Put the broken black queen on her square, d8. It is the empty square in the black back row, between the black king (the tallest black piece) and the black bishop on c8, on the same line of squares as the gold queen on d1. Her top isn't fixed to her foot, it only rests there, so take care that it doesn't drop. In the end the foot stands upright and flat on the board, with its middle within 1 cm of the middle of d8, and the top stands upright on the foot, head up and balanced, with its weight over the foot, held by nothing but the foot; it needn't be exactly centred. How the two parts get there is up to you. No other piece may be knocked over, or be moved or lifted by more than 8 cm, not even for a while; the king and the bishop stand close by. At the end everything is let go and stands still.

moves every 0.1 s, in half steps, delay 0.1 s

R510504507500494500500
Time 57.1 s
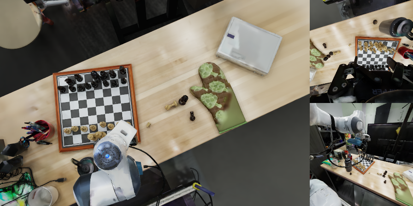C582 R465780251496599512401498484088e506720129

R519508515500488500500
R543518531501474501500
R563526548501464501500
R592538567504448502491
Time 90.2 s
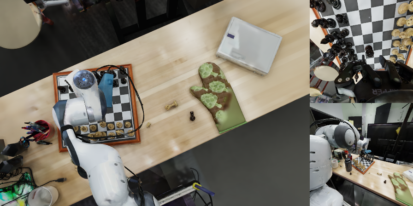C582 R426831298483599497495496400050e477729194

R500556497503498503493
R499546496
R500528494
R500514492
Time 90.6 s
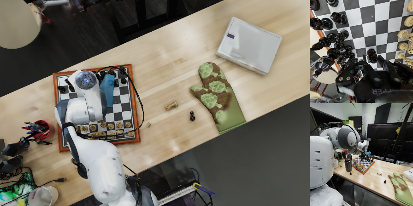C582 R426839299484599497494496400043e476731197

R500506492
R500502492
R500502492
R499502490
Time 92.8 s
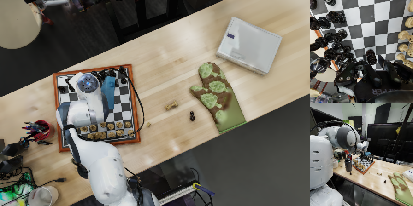C582 R426840298482598498495497400042e477730195

R500502503499500499460
R500502503499500499472
R500502503499500499472
R500502503499500499472
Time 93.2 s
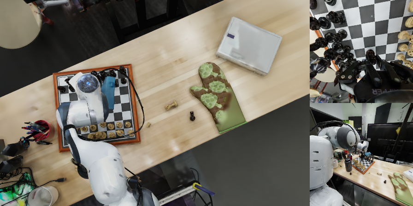C582 R426840298482598498495497400028e476730195

hold
R500502503
R498502504
R500502506
R500496506
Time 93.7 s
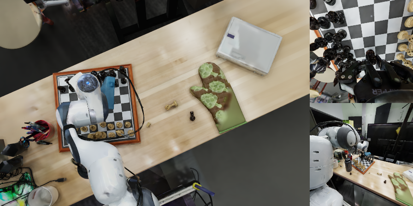C582 R426840298482598497495496400028e476730196

R501490504
R501484504
R503476503
R503478503
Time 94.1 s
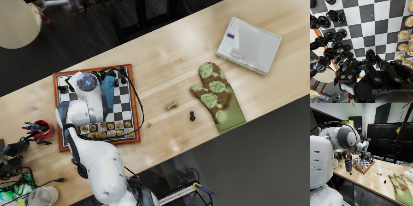C582 R425839298482598497496496400028e476730196

R504482502
R506486500
R506488500
R507490499
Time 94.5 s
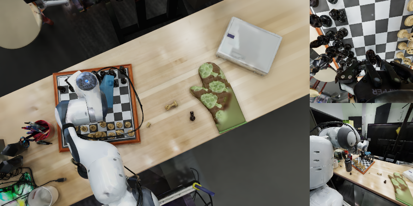C582 R425838298482598497496496400028e476730196

R506490497
R504492496
R504494496
R506494495
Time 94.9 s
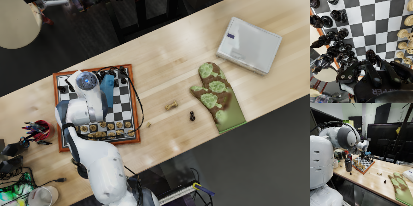C582 R425837299482598497495496400028e476730196

R504496496
R503498494
R503500494
R502502496
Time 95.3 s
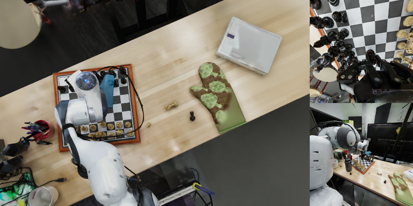C582 R425836299482598497495497400028e477730195

R502504496
R502504496
R502504496
hold
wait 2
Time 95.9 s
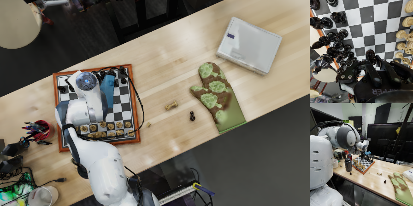C582 R426837298483598497495496400028e477730195

hold
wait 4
R499488501
R499476501
R499448501
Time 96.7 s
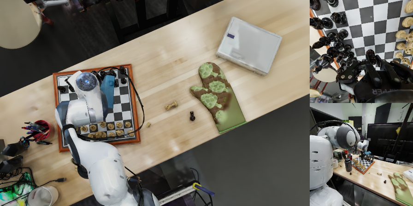C582 R426836298483598498495497400028e477729195

R499422501
R497404514
R493392531
R486412567
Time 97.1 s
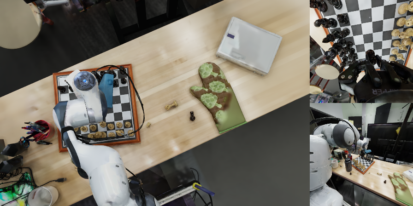C582 R426826298482598499495498400028e478728192

R481438597
R477474625
R472504646
R472532643
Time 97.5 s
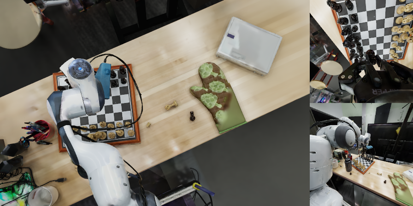C582 R424812309482598500495499400028e477732198

R471546633
R474566598
R476580569
R482576539
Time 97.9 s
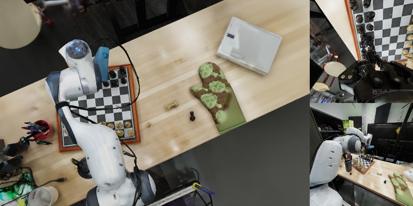C582 R423820324484599499495498400028e473744210

R485566525
R487540518
R487522515
R488514514
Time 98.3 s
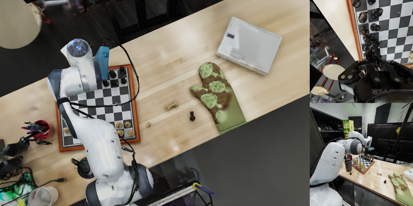C582 R422826325485599498495497400028e471748213

R488512514
R488512514
R488512514
R490510512
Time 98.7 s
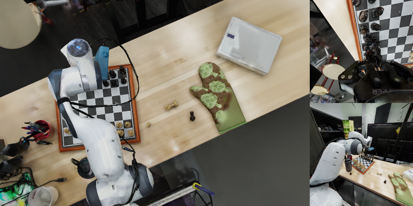C582 R422827326484599498495497400028e471749214

R494506508
R494502503
R496498498
R496494493
